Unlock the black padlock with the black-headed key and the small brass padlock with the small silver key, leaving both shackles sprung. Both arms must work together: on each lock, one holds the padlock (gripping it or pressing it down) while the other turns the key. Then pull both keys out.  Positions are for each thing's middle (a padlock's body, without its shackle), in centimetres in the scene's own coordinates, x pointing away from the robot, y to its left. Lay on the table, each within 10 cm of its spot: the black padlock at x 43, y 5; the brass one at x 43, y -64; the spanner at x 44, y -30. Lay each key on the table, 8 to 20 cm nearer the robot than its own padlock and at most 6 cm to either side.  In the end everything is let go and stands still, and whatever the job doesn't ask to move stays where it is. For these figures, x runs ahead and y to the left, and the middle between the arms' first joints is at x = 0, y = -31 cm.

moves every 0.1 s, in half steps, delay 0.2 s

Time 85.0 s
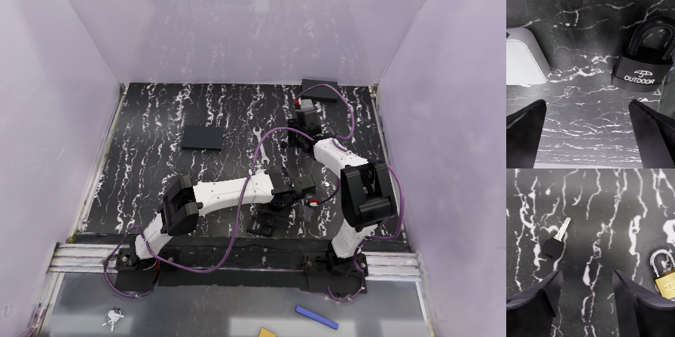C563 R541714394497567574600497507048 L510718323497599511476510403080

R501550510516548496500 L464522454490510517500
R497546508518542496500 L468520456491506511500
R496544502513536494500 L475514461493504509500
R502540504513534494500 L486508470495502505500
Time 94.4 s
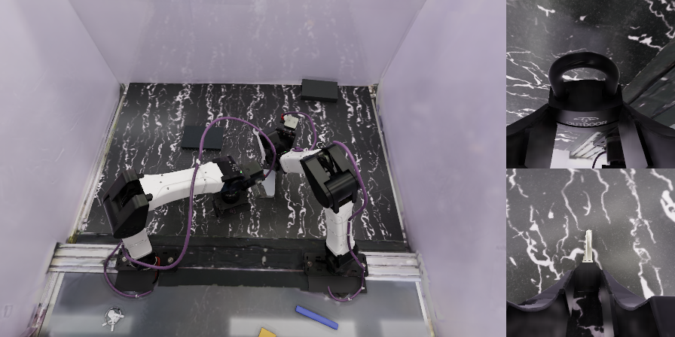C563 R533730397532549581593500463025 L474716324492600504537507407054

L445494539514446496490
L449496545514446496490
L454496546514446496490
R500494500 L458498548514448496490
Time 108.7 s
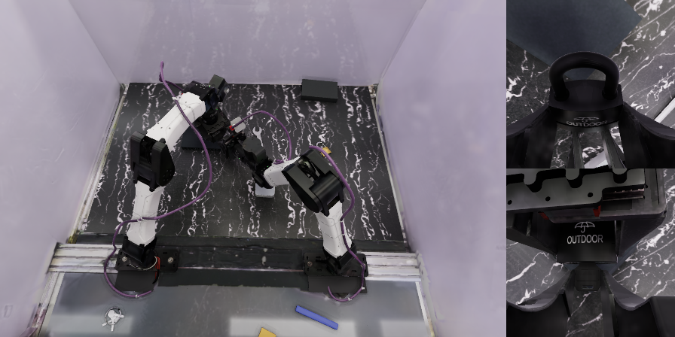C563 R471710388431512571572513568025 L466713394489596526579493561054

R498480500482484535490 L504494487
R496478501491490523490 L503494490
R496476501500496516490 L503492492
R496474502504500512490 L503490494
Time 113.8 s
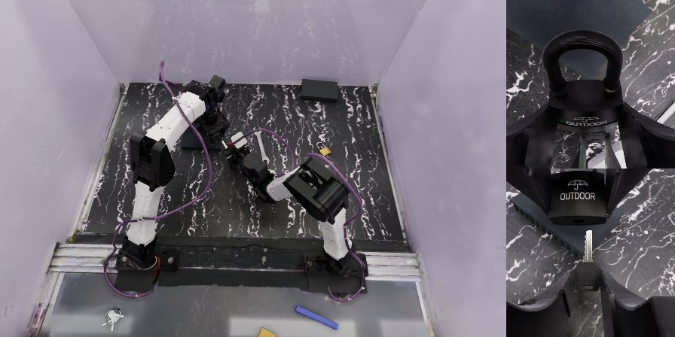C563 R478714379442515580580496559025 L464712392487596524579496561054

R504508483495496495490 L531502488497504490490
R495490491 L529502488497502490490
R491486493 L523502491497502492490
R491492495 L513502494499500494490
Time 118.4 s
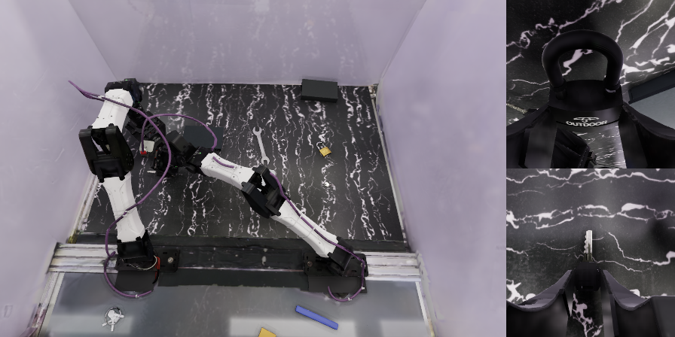C563 R411725362412548503502498600025 L409722390506600497566498575055

R501528496496498497490 L498550496489502491490
R501526496 L502544498491502491490
R501524496 L502546498491502491490
R501524496 L503546494491502491490
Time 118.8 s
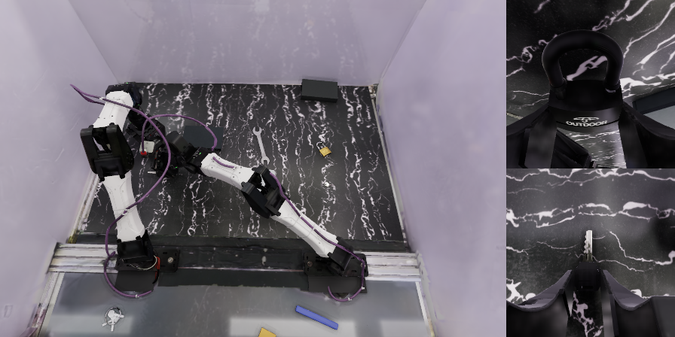C563 R411726362412548503502498600025 L408726390508600495566499576055

R501524496 L503546492489502491490
R501522496 L502544488489502491490
R500514498 L504542485487502490490
L504542483485502490490
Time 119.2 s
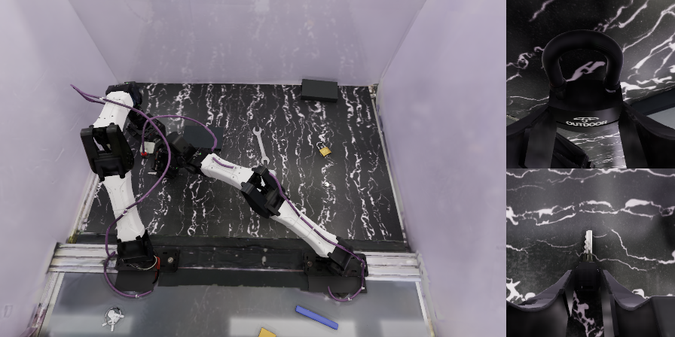C563 R411728362413549502501499600025 L407727392507600497566497575055

R500494500 L504540483485502490490
R500496500 L502536486487502492490
R500496500 L501522490491502495490
R500496500 L501502496
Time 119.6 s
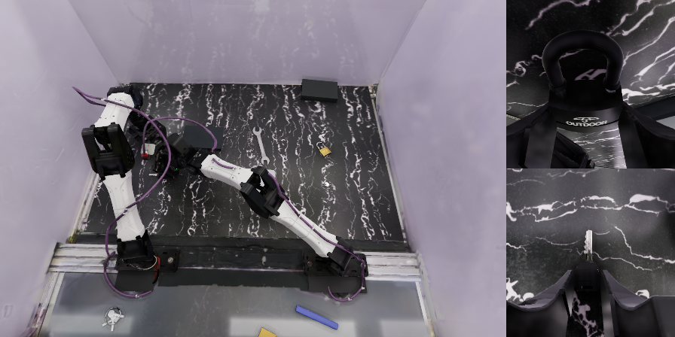C563 R411730361413549501501499600025 L408731391510599494566498575055

R500496500 L502496498
L504496498
L502496500
L502496502
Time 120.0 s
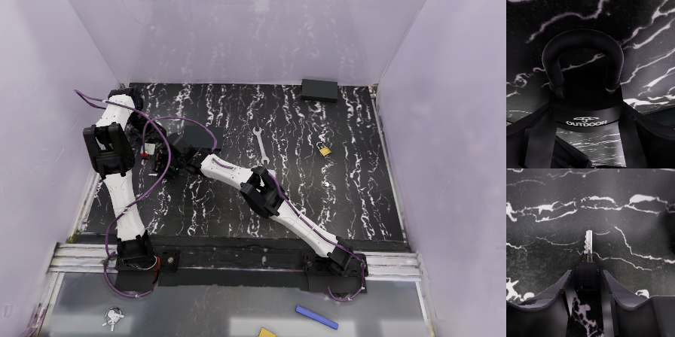C563 R411729361413549501501500600025 L408733390511599492566499575055

R500496500 L502496504
R500496502 L502498504
hold
hold
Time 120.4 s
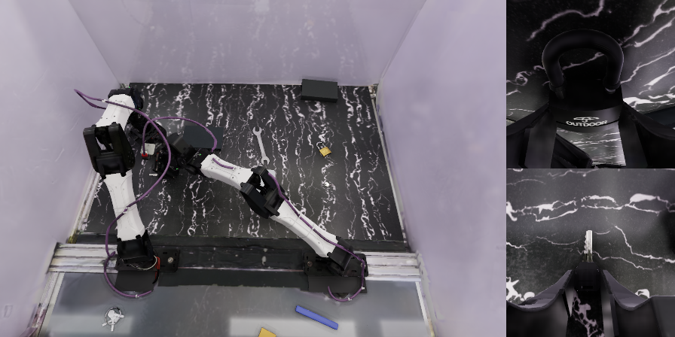C563 R411730361413549501501500600025 L408732390511599491566499575055

hold
L500500500500498500525
L500500500500498500525
L500500500500498500523
hold
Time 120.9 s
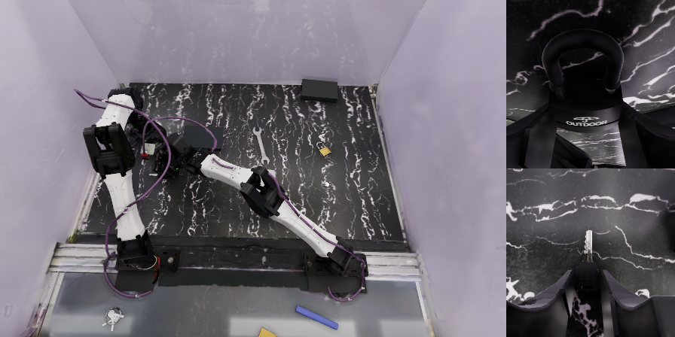C563 R411730361413549501501500600025 L408732390511599491566499575065

hold
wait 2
R500498500500500500522 L500494500
R500498500500500500522 L500488500
R500492500500500500521 L500474500
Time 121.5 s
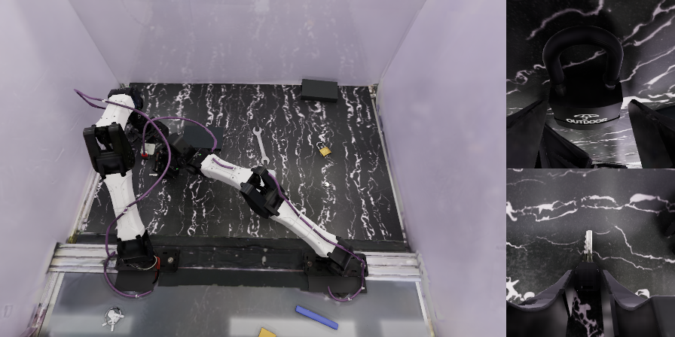C563 R411730361413549501501500600025 L408732390512599491566499575078

R500486500 L498460500
R500470500 L500436500
R500454500 L499418496
R515434492 L503414477
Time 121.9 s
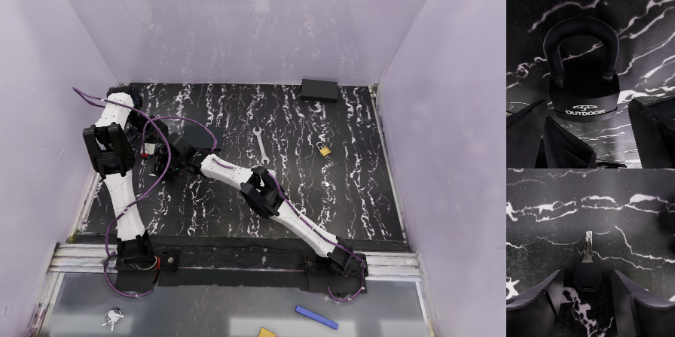C563 R411729361413549501501500600046 L407729390511599492566499575078

R532420484 L503420461
R557418470 L504448455494500499500
R568402467 L504458467
R567394469505500509500 L503468477
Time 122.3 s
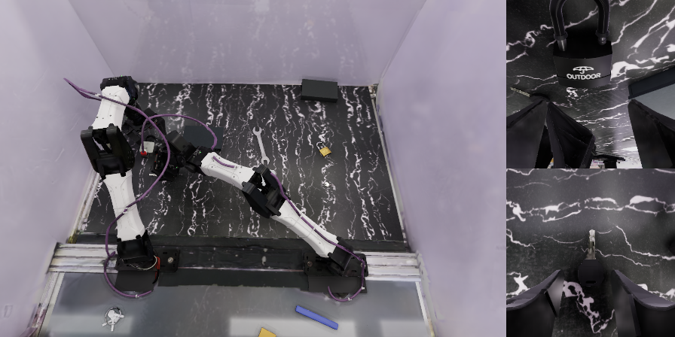C563 R414726360414552500501501600046 L407720390511599492566498575078

R563402472508500513500 L502478486
R557422474508498513500 L502484486
R555444477507498509500 L503486490
R548456484507500509500 L501486494
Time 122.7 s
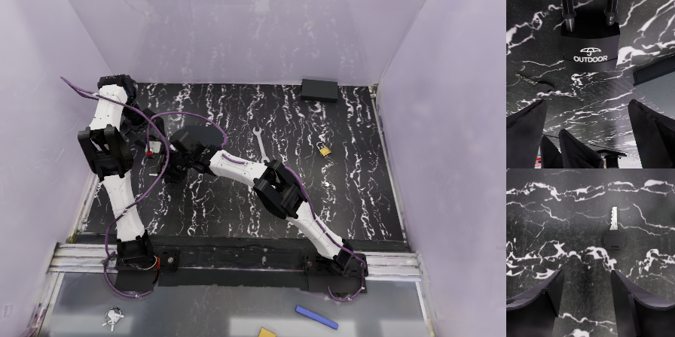C563 R424714352415553499500502600046 L408717388511599491566499575078

R537464493507500507500 L500490498
R532466498507500507500
R529464502507500507500
R531470502505500507500 L500506500
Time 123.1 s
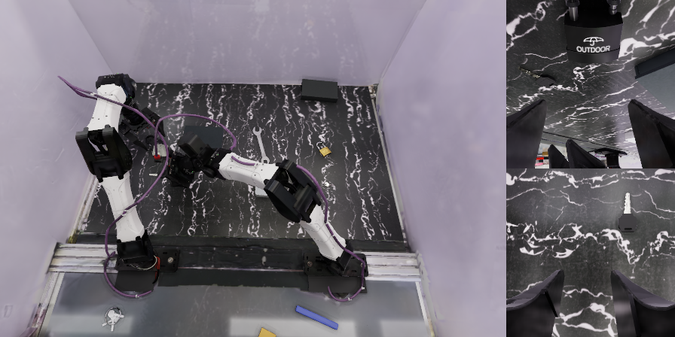C563 R431711348415552498500502600046 L408714387511599492566498575078

R528470500505500507500 L500504500
R527470503505500507500 L500504500
R524472501505500507500 L500504502
R524472499505500507500
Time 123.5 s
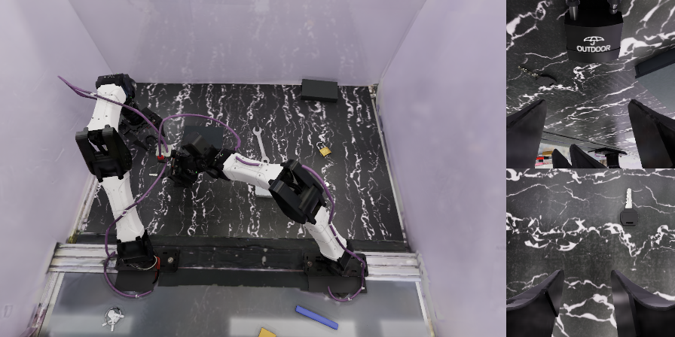C563 R434710347414552499500502600046 L408714387511599492566498575078

R522474501507502505500 L500504502
R519474504507502505500
R513476508507502505500
R511480509505502505500
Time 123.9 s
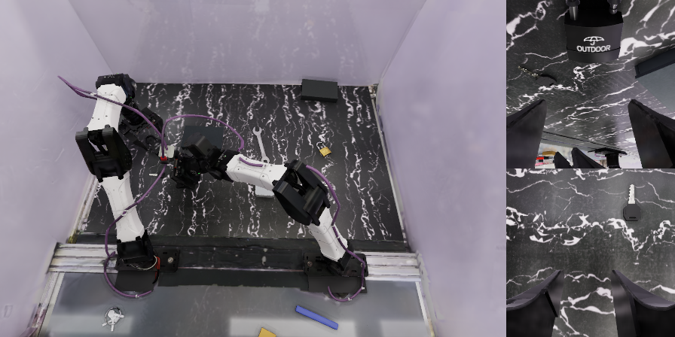C563 R436709345414551498499502600046 L408714387511599492566498575078

R511484509505500505500
R511484509505502505500
R509484509504500503500
R505484507
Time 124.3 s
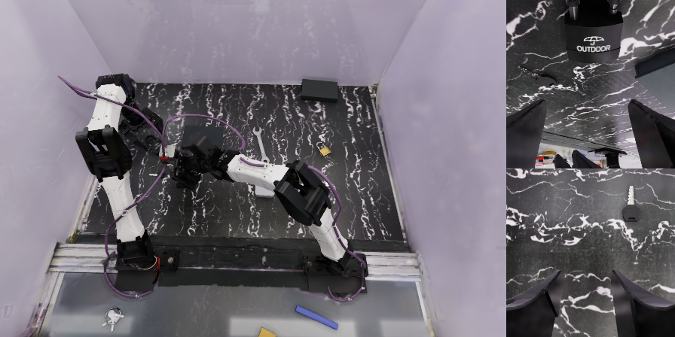C563 R436708346414551499500502600046 L408714387511599492566498575078

R501488504
R498496500
hold
hold
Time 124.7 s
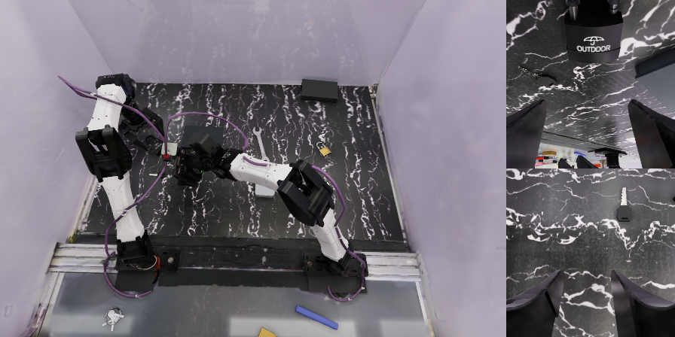C563 R438706347413549500500499600046 L408714387511599492566498575078

hold
hold
hold
hold
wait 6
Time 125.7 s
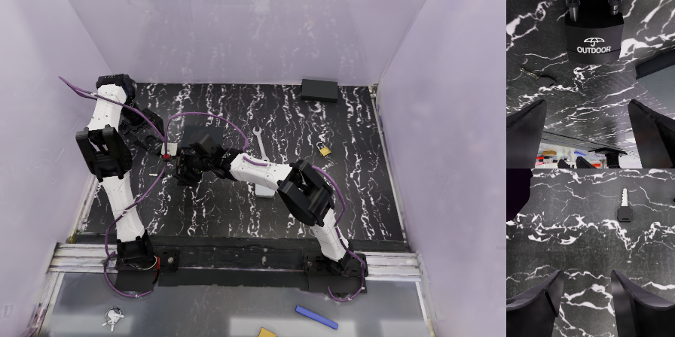C563 R437705347413549500500499600046 L408715387511599492566499575078

hold
hold
hold
hold
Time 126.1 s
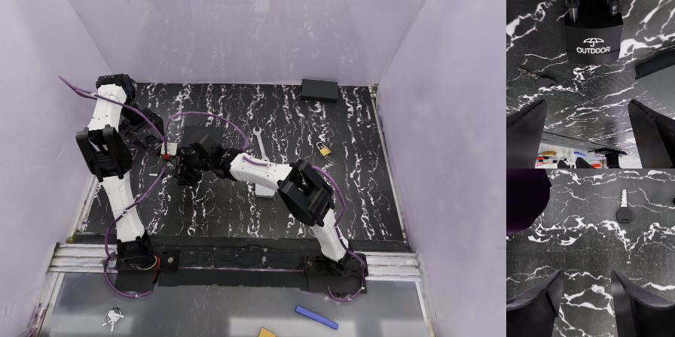C563 R437705347413549500500499600046 L408715387511599492566499575078

done
